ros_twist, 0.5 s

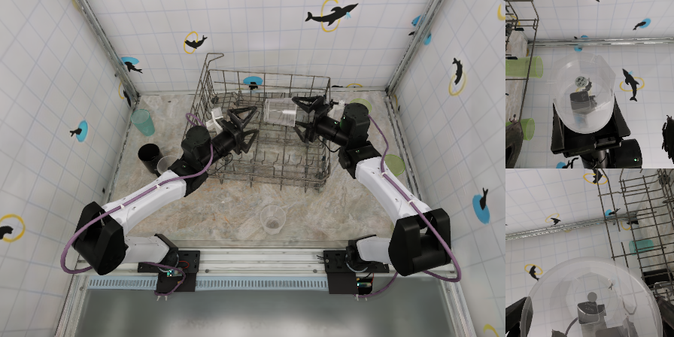R 366 -105 318, 63 78 -9, -17 2 -99, 83. L 325 15 328, 66 -76 2, -1 1 100, 96. Camera -177 -10 954, 49 4 -87, 1 -100 -4

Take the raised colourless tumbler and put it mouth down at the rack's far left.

right_twist: {linear: {x: 0.000, y: 0.000, z: 0.001}, angular: {x: 0.00, y: 0.00, z: 0.00}}
right_gripper: {position: 0.042}
left_twist: {linear: {x: 0.001, y: -0.001, z: 0.000}, angular: {x: 0.00, y: 0.00, z: 0.00}}
left_gripper: {position: 0.096}
